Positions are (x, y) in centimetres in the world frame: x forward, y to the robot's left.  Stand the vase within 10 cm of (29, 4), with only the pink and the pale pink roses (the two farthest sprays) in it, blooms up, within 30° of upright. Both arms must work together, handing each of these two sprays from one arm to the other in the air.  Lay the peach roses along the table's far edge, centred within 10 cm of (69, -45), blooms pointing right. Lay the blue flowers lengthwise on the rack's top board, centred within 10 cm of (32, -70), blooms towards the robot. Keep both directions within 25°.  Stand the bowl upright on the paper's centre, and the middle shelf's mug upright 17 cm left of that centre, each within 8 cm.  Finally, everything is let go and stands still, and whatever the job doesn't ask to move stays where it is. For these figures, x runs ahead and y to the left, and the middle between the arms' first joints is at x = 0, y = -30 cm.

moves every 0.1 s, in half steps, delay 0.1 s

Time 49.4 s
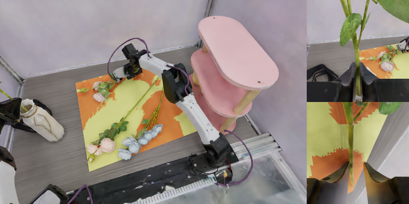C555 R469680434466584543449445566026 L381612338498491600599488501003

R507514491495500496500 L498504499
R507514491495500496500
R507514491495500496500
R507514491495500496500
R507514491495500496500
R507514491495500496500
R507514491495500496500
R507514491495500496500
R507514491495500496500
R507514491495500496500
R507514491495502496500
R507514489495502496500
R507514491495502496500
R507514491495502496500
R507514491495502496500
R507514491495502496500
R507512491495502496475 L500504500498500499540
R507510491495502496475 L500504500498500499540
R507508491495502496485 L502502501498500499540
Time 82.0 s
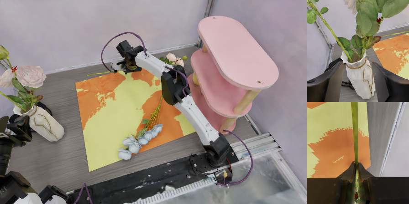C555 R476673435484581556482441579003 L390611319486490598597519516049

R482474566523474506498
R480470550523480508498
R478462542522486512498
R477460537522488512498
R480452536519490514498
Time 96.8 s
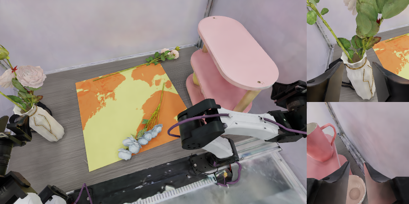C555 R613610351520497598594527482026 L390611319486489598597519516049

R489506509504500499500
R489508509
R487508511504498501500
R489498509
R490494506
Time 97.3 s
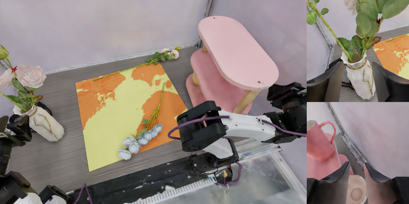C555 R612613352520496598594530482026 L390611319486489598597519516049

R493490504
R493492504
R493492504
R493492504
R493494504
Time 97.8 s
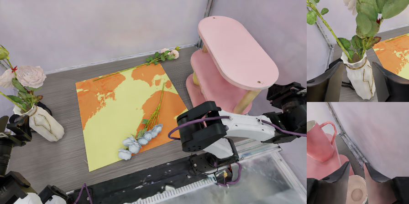C555 R611613353520496598594530482026 L390611319486489598597519516049

R493496502
R496498501
hold
hold
hold
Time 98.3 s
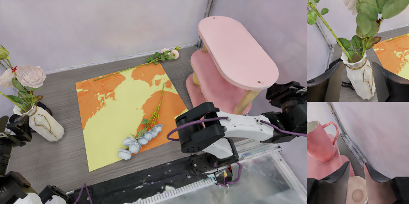C555 R610612353519495598594529483026 L390611319486489598597519516049

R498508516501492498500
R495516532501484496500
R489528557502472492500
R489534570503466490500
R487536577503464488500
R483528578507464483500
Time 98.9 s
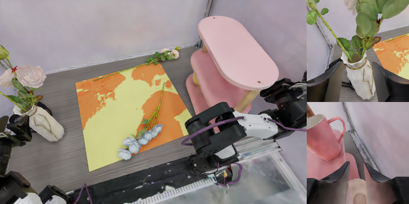C555 R607619364500495600595530502026 L390611319486489598597519516049

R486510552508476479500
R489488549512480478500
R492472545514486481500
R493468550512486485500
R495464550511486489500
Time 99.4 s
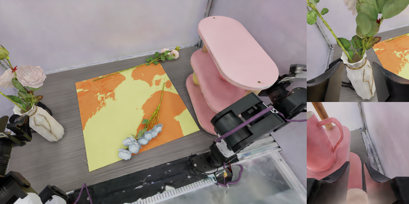C555 R603622374484492598596524517026 L390611319486489598597519516049

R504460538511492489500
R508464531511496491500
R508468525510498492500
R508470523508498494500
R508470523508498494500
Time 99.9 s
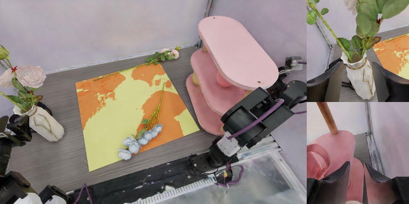C555 R601619380477489597595520524026 L390611319486489598597519516049

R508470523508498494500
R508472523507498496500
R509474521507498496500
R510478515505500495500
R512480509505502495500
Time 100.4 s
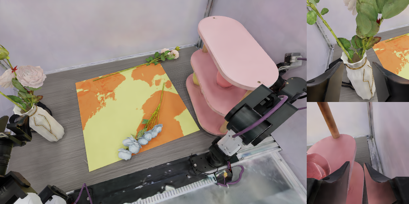C555 R600617383475486596594519527026 L390611319486489598597519516049

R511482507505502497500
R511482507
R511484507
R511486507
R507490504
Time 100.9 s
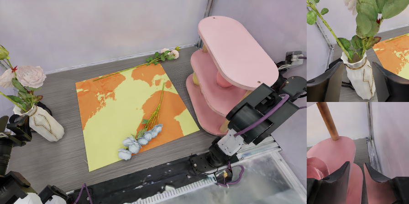C555 R601616384475485596595518527026 L390611319486489598597519516049

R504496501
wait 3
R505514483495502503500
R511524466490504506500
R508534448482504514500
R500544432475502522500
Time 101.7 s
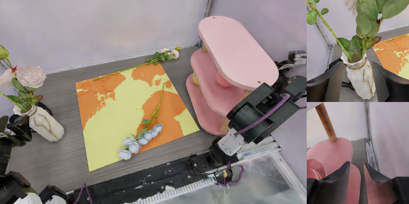C555 R604615383478485596595518525026 L390611319486489598597519516049

R476538429473494532500
R460530433473488538500
R461528454478486533500
R454526463477484537500
R453524468479484538500
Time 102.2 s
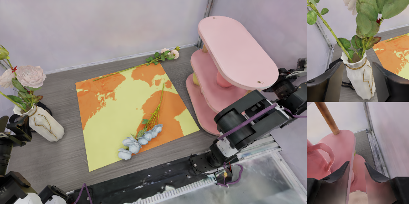C555 R603617373479493598592533522026 L390611319486489598597519516049

R453520468479486538500
R456512471482486535500
R458512478483488531500
R464510482486488529500
R467504485487490525500
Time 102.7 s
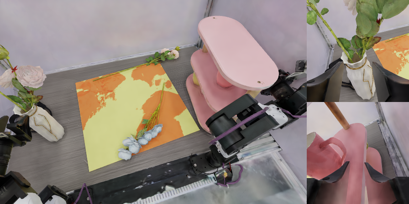C555 R598618370476497597584549522026 L390611319486489598597519516049

R471500486490490520500
R472496488491490518500
R472494490491488518500
R475494493494490515500
R477494492495492509500
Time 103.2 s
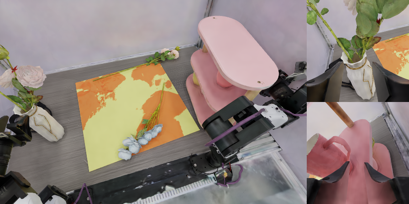C555 R596618369475499597577560521026 L390611319486489598597519516049

R477498492498492506500
R479498492499492504500
R481498493499492502500
R481500493500492500500
R483500493501492498500
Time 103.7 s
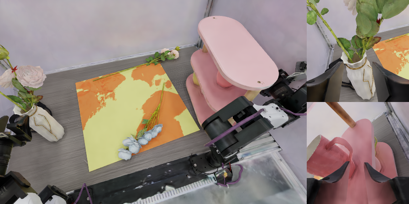C555 R596617369474500597575563520026 L390611319486489598597519516049

R487502494
R493504496
R496506499
R498506499
R500506500
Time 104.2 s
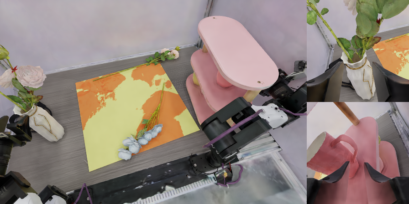C555 R594617368471499596575562523026 L390611319486489598597519516049

R500504500
hold
hold
hold
R495502509499500502500
R488502520499498504500
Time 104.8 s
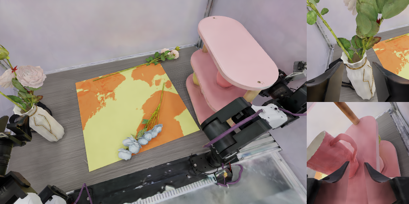C555 R593617368470500596575562523026 L390611319486489598597519516049

R486502527
R490502530
R502504523
R507504521497506503500
R509504519498506501500
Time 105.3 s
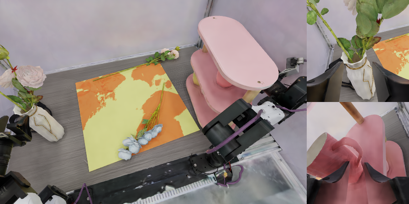C555 R589617372467500594573563526026 L390611319486489598597519516049

R507502521497506503500
R506502522
R506500524
R506500524
R509498519
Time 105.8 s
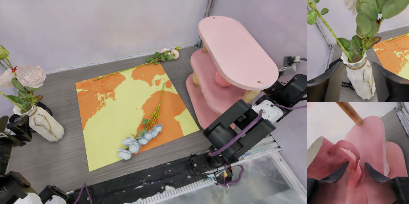C555 R588618375468500595572564525026 L390611319486489598597519516049

R511496513
R512496509
R512496508
R512496508
R512496508
R511494507
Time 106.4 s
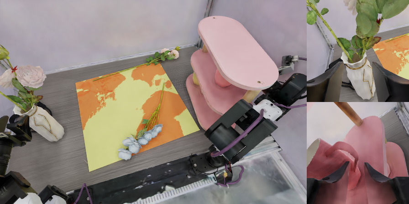C555 R588619376468501595572565524026 L390611319486489598597519516049

R509492505
R505492504
R502496501
hold
hold
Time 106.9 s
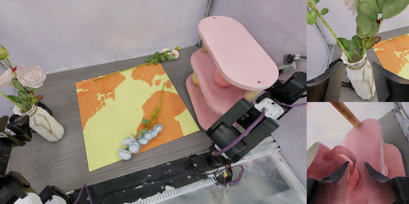C555 R589618377469501595573564523026 L390611319486489598597519516049

hold
R498500501502498499500
R497500503504496499500
R496500505509496498500
R494500507511494499500
R488504505510492501500
R487506503508492500500
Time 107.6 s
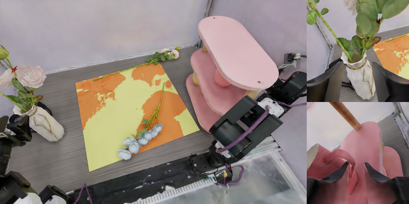C555 R590617378468497595574562527026 L390611319486489598597519516049

R485506500508492502500
R486506498506492502500
R486508496503494503500
R487508494
R488508492
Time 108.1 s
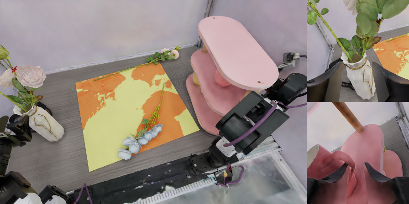C555 R590617379465494594574560531026 L390611319486489598597519516049

R488512492
R489514493
R491512495
R495504496
R496502499
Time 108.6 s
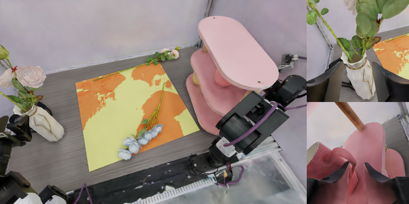C555 R588618379464494593572561532026 L390611319486489598597519516049

hold
hold
hold
hold
R498498499501500498474
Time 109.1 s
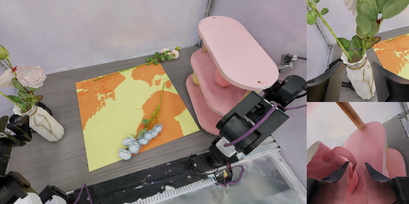C555 R588618378464494593572562532026 L390611319486489598597519516049

R498496499500500500474
R498496499500500500484
R500500500501500498491
R501500498501500496491
R501502498501500496491
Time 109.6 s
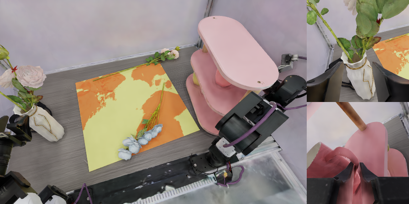C555 R588617378464493593571563532010 L390611319486489598597519516049

R504496495
R505490491503502497492
R508488488504504495492
R511488484504504495492
R511488482504506495492
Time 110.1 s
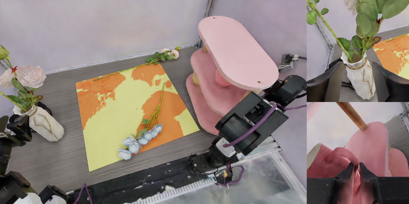C555 R588617378464493593570564532009 L390611319486489598597519516049

R513486483505506495492
R511486482505506495492
R510486486505504495492
R507486491504502495492
R504488495504502495492
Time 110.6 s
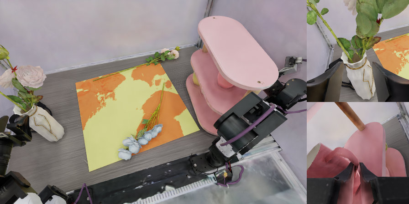C555 R589617376466492594572563531009 L390611319486489598597519516049

R505488497
R505488497
R505488495
R505488497
R503488497
R502488501
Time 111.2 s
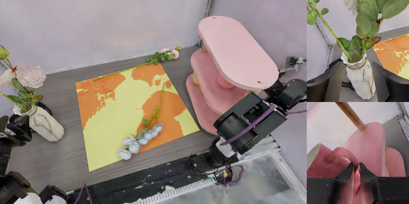C555 R590616375466493594572562531009 L390611319486489598597519516049

R502490501
R504492501
R503494503
R503494503
R503494503
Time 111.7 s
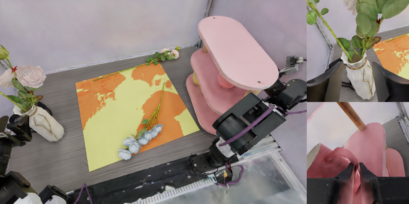C555 R590616375466492594573561531009 L390611319486489598597519516049

R503494503
R503496503
R503496503
R503496503
R503496503
R504498501
R502500501
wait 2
R508496492500502506492
R516492486500506508492
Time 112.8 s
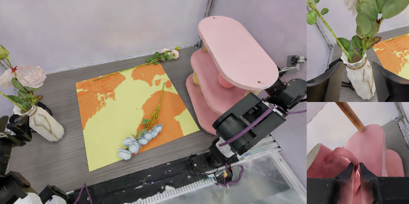C555 R590615375467492594573560531009 L390611319486489598597519516049

R531490469500514506492
R539496457501520504492
R543496443500526500492
R536500437499526496492
R539504434497530495492
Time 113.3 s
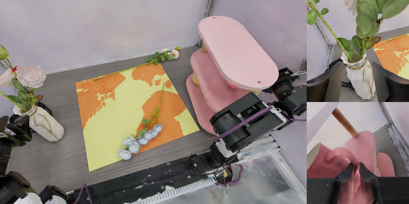C555 R599611368481489598578559522009 L390611319486489598597519516049

R539512434497530497492
R541516433496530499492
R544518431496532501492
R544518431496532499492
R542514429494534498492
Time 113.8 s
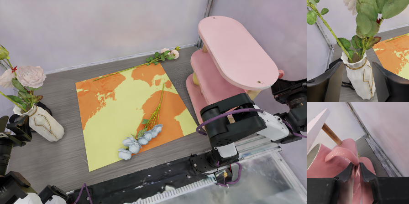C555 R610608355506489599585553501009 L390611319486489598597519516049

R526518449496522501492
R529518448495524503492
R534518445497526503492
R533518447497526503492
R538516438498532506492
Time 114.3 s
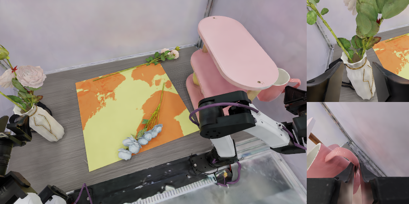C555 R619607342526490596586548482009 L390611319486489598597519516049

R538514436500534506492
R531514446502528507492
R530512452506530514492
R526508459513532522492
R521502462517534529492
